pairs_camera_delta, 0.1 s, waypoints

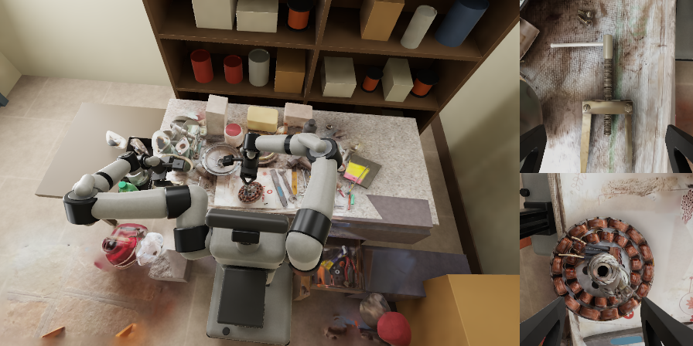R -49 22 1181, -12 65 75, 9 -74 66, 51. L -362 21 1186, 36 45 82, -7 88 -46, 82. Camera 1178, 2 -48 -88

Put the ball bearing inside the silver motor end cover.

R: position x=+1 y=+12 z=+14 rotation rx=-0.3 ry=-0.2 rz=+0.2 grip=+1 | L: position x=+0 y=+0 z=+0 rotation rx=+0.0 ry=+0.3 rz=-0.1 grip=+1
